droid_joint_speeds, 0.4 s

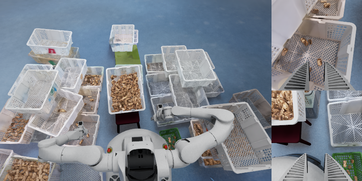R joints 69 -70 -145 -138 141 -15 -50, 387 -165 426, 24 15 -96, 8 -99 -14, 49. L joints -51 87 159 -104 -99 7 28, 373 536 238, 36 22 -91, 16 -97 -17, 41. Camera -90 25 1659, 54 -2 -84, -5 -100 0

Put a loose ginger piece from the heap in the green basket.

[0.17, 0.29, 0.05, -0.01, 0.34, 0.20, 0.02, 0.57, -0.02, -0.02, 0.03, 0.00, -0.01, -0.01, 0.00, 0.64]
